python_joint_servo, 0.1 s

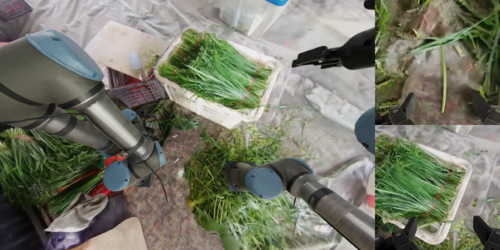R joints -73 -55 -110 -77 84 16, 378 -357 630, 50 2 -86, 0 -100 -2, 87. L joints -56 -122 -160 12 92 48, 275 330 74, 0 0 -100, -26 -97 0, 88. Camera 77 2 942, 28 3 -96, 4 -100 -2
right.servo_j([-1.275, -0.954, -1.921, -1.347, 1.464, 0.271])
right.gripper.move(0.087)
left.servo_j([-0.983, -2.131, -2.789, 0.207, 1.600, 0.845])
left.gripper.move(0.088)

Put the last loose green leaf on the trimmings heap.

left.servo_j([-0.996, -2.395, -2.753, 0.435, 1.600, 0.827])
